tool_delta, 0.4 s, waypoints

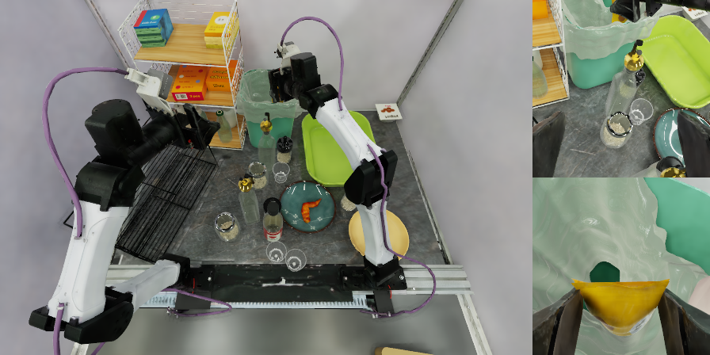R 32 575 685, -41 38 83, 90 0 44, 55. L -162 427 403, 51 16 84, 86 -20 -48, 84. Camera 859, -2 86 50, 100 2 0

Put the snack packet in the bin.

R528500502499513499496 L500500500
